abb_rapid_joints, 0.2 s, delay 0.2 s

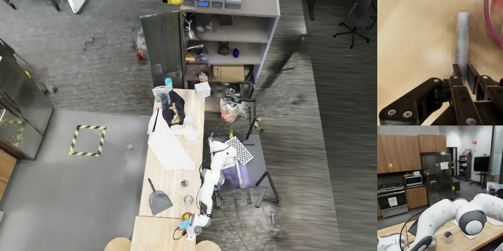R joints 62 63 -1 -61 -23 124 -45, 437 649 24, 30 -13 -95, -85 -49 -21, 15. Camera 425 956 2787, -5 -46 -89, -99 11 -1
MoveAbsJ [61.6,62.8,-1.4,-60.8,-22.6,124.0,-44.9], vmax, fine, tool0;
g_MoveTo 14.8;

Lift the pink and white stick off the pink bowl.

MoveAbsJ [61.1,64.3,-1.0,-59.2,-21.9,124.4,-44.9], vmax, fine, tool0;
g_MoveTo 0.1;
